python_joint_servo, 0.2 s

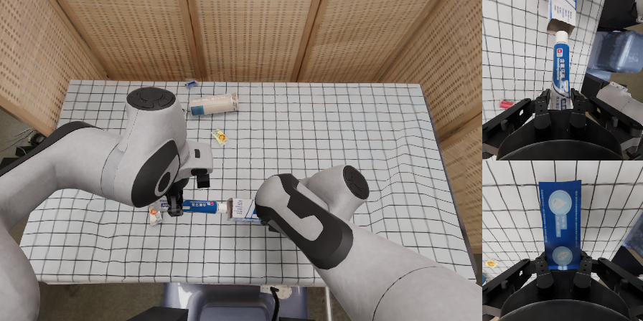R joints 4 2 13 -150 50 148 14, 398 -72 95, -4 42 -91, -100 -8 1, 50. L joints -19 -9 5 -138 0 113 18, 383 155 212, -27 4 -96, -94 -23 26, 40. Camera 255 -5 857, 36 2 -93, 8 -100 1
right.servo_j([0.076, 0.041, 0.232, -2.619, 0.871, 2.582, 0.247])
right.gripper.move(0.050)
left.servo_j([-0.331, -0.164, 0.095, -2.416, -0.002, 1.977, 0.323])
left.gripper.move(0.040)

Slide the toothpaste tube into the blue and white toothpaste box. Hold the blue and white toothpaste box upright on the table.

right.gripper.move(0.010)
left.servo_j([-0.359, -0.182, 0.047, -2.470, 0.046, 2.091, 0.256])
left.gripper.move(0.000)
